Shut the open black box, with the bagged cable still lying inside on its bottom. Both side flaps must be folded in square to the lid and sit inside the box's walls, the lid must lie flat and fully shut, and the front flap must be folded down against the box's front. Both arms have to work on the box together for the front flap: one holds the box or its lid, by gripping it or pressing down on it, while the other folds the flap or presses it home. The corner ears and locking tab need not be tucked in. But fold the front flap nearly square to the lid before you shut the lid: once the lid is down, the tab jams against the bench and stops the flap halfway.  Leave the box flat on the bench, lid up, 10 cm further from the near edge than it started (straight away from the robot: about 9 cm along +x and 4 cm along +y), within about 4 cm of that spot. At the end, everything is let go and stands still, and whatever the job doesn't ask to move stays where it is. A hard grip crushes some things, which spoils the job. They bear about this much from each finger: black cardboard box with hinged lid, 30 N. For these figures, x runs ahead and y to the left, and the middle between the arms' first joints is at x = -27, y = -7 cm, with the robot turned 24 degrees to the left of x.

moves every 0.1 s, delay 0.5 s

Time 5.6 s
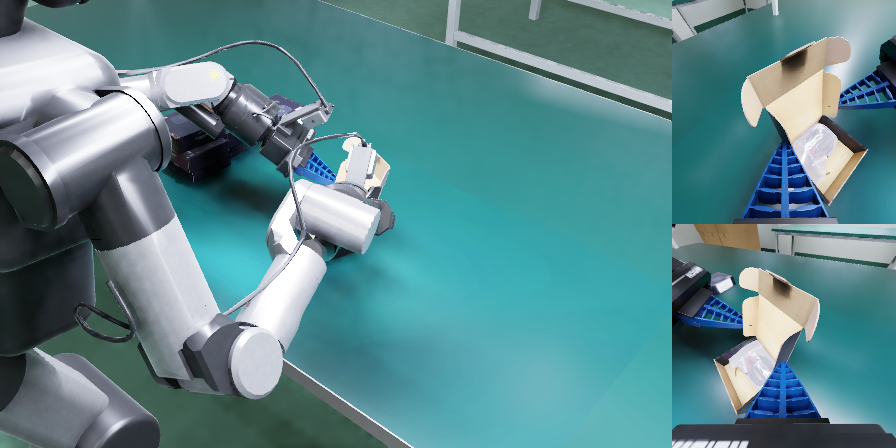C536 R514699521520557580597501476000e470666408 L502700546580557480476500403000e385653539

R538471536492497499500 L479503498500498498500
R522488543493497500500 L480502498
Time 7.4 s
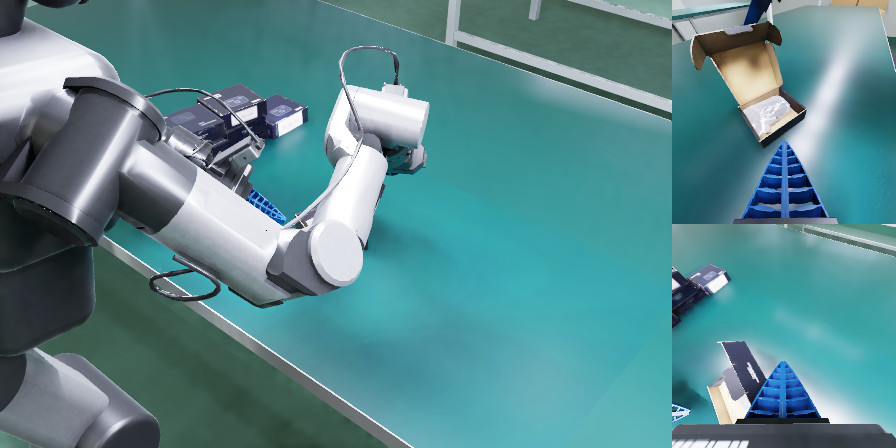C536 R524689537511574567599500484000e492651432 L479706525585550483481500402000e356667526

R478504484499497499500e500501480 L503508492
R479510484499496500500e500501479 L502508494
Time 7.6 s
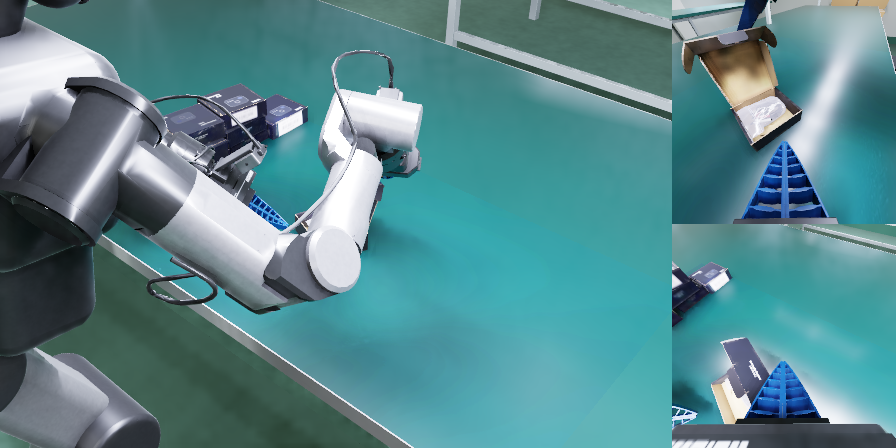C536 R521688536511574567599501483000e492652430 L480707522585550483481500402000e357668524

R482515483499496499500 L502507496
R487524486501496499500 L501507499
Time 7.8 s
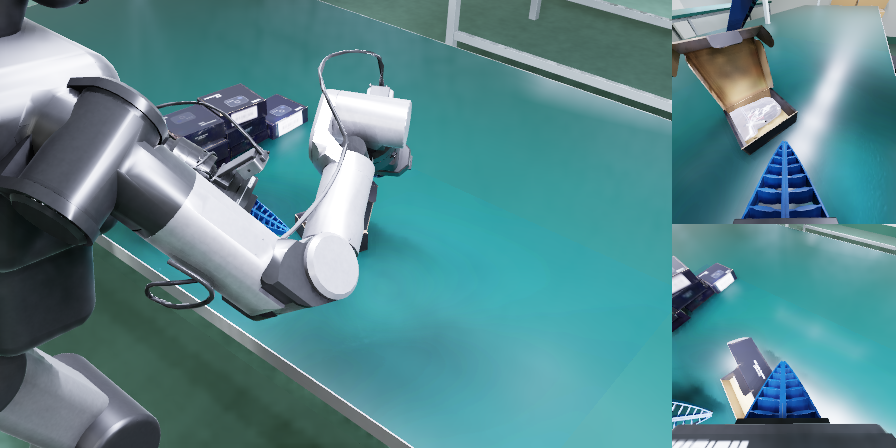C536 R517687534511574567599501483000e491653428 L481708520585549483481500402000e358669522

R491530489503496499500 L501506500
R493531488504497500500 L501506501
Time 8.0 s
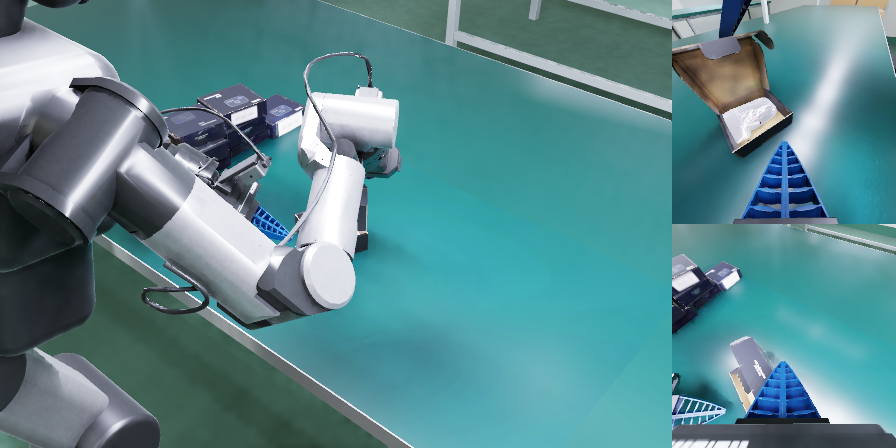C536 R511687531509574567599501486000e490654425 L482709517585550483481500402000e358670520

R492527489504497500500 L502505501
R495524490503499500500 L503505502e503498506
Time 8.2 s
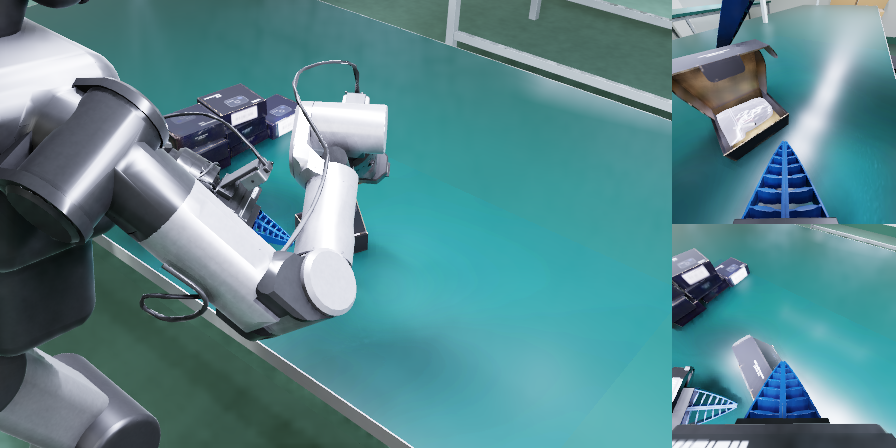C536 R507689529507574567599501489000e489655421 L483710516585549483481500402000e359670519

R497521492502500500500 L504505502e504497508
R499518494 L504505504
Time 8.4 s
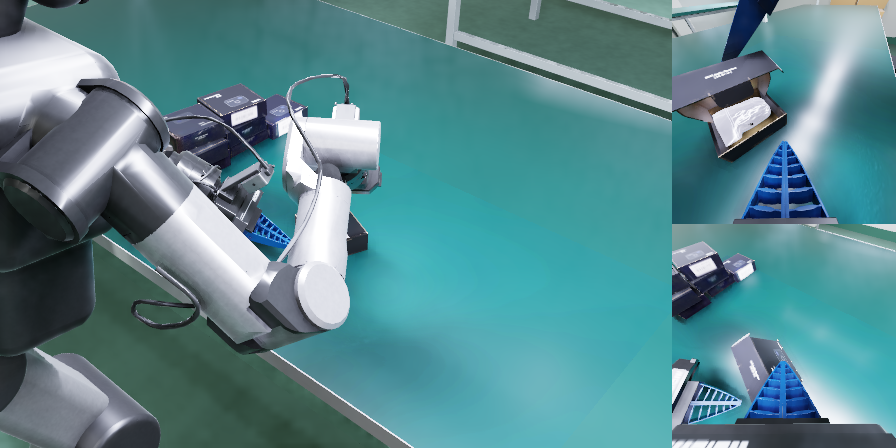C536 R505694528505571570600499493000e487657417 L483711515585549483481500402000e359671519

R500515496 L504504504
R500511497 L505503505
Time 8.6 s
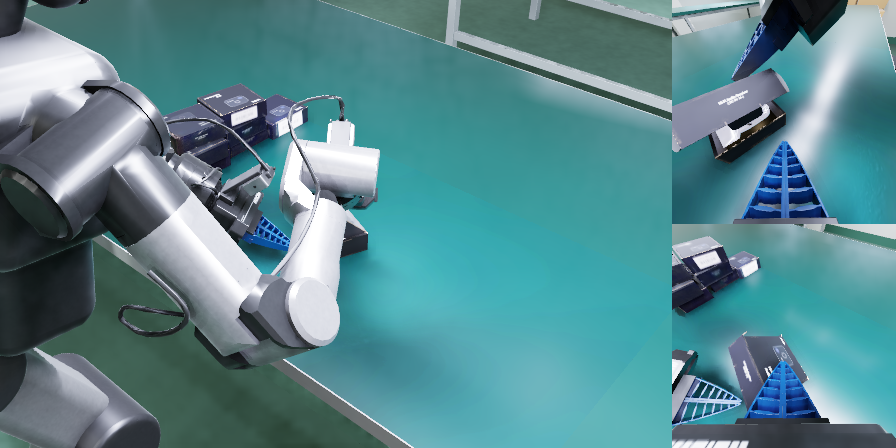C536 R503699526504568573600499496000e484659413 L484712515585550483481499402000e360671519

R501508496 L505503504
R502507497 L505503505
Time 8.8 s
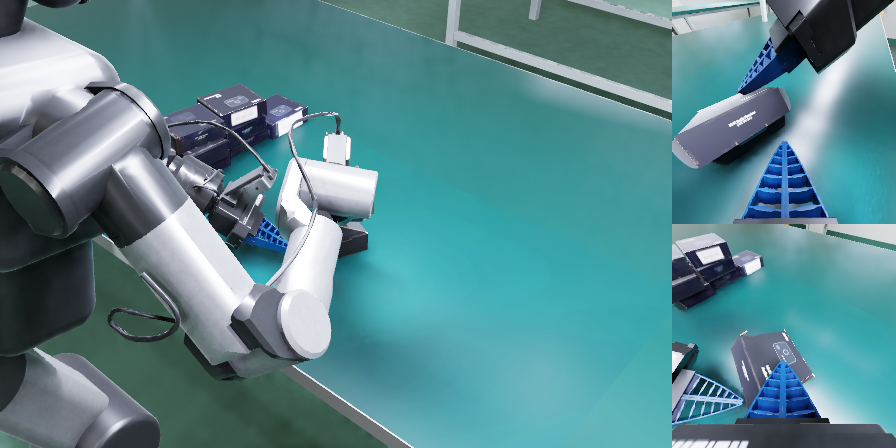C536 R502702525503567575600500496000e482660411 L485712514585549483481499402000e360670520

R503507497 L506502505
R503506497 L504502505e504497508
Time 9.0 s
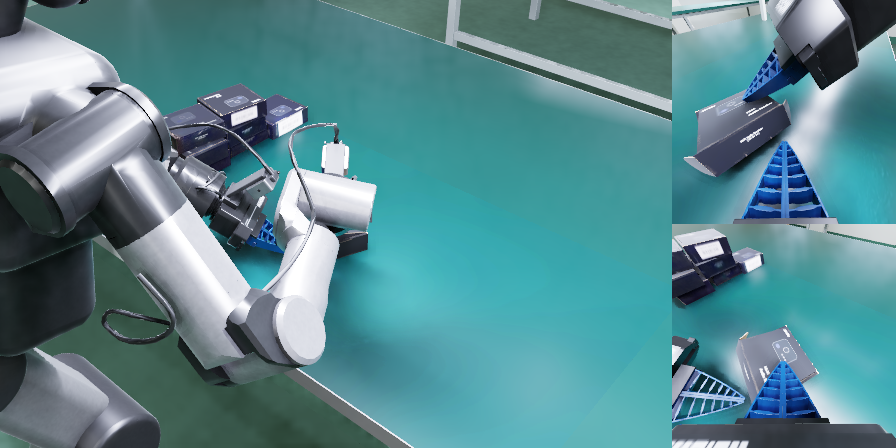C536 R501705525503566575600500496000e481661410 L485713515585550483481499402000e361670520

R502505497 L501501503e501497507
R502504496 L499502504
